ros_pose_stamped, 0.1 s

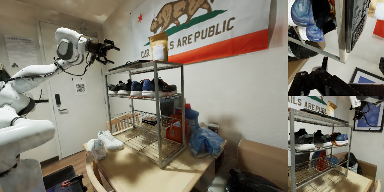R 475 -7 690, 72 -55 -42, 45 -8 89, 87. Camera 86 -651 527, 67 73 -12, 73 -68 -7
pose: {position: {x: 0.4752, y: -0.0073, z: 0.6903}, orientation: {x: 0.712, y: 0.450, z: 0.188, w: 0.505}}
gripper: {position: 0.0869}

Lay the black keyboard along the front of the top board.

pose: {position: {x: 0.4688, y: -0.0096, z: 0.6785}, orientation: {x: 0.706, y: 0.469, z: 0.182, w: 0.499}}
gripper: {position: 0.0871}
